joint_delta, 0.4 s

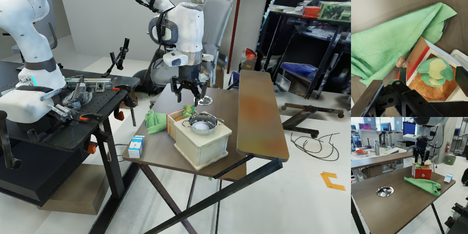R joints 10 40 -10 -97 10 137 93, 678 23 132, 0 2 -100, 99 -12 0, 68. Camera 865 -683 574, -26 77 -58, 95 32 0

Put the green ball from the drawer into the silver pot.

R503534495524490509500499
